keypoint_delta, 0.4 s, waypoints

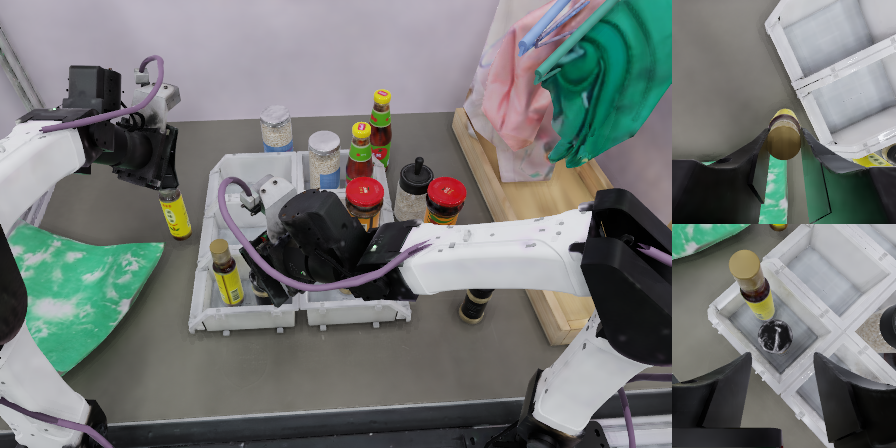R -88 624 441, -63 56 54, 65 -1 76, 64. L -283 601 607, 26 74 63, 93 -1 -37, 28. Camera 765, 0 76 65, 100 0 0

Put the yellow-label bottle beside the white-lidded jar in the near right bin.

R538486481508513501521513501 L526423485479492518531491498
